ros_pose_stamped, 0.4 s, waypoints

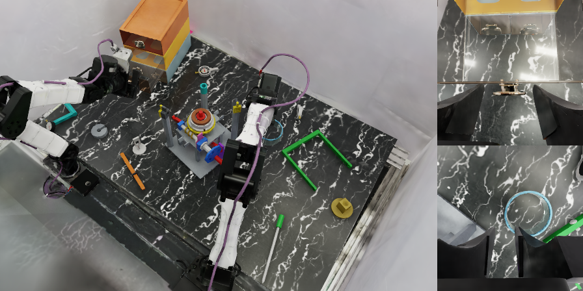R 499 -104 99, 50 30 -81, 52 -85 0, 31. L 340 351 100, 79 24 -56, 28 -96 -1, 74. Camera -167 -423 1105, 42 31 -85, 60 -80 1
right_pose: {position: {x: 0.4987, y: -0.1039, z: 0.0990}, orientation: {x: -0.916, y: -0.260, z: -0.295, w: 0.083}}
right_gripper: {position: 0.0307}
left_pose: {position: {x: 0.3405, y: 0.3515, z: 0.1004}, orientation: {x: -0.875, y: -0.122, z: -0.464, w: 0.070}}
left_gripper: {position: 0.0739}

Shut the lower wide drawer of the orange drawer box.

right_gripper: {position: 0.0290}
left_pose: {position: {x: 0.4181, y: 0.3726, z: 0.1201}, orientation: {x: -0.851, y: -0.121, z: -0.506, w: 0.072}}
left_gripper: {position: 0.0741}
